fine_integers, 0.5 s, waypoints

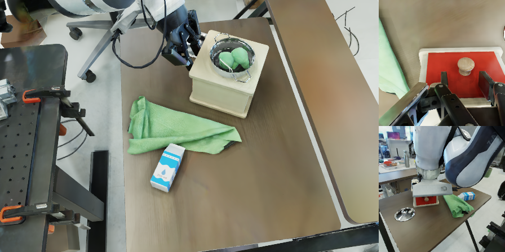R 655 221 82, 41 -19 -89, 43 90 0, 46. Camera 613 -237 624, 3 46 -89, 100 -6 0
65487,22124,8235,5861,26164,-1341,4554

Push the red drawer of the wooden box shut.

66023,22607,7460,5669,26390,-1353,4577
